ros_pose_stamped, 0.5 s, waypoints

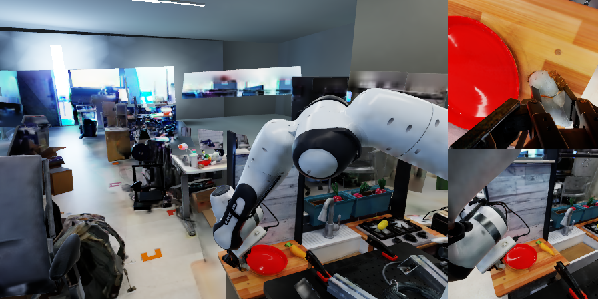R 541 294 27, 9 -26 -96, -33 90 -28, 29. Camera -240 619 691, 92 -30 -24, -31 -95 0
pose: {position: {x: 0.5408, y: 0.2939, z: 0.0272}, orientation: {x: -0.173, y: 0.975, z: -0.139, w: 0.020}}
gripper: {position: 0.0288}

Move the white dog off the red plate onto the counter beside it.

pose: {position: {x: 0.5543, y: 0.2964, z: 0.0012}, orientation: {x: -0.187, y: 0.971, z: -0.147, w: 0.028}}
gripper: {position: 0.0000}
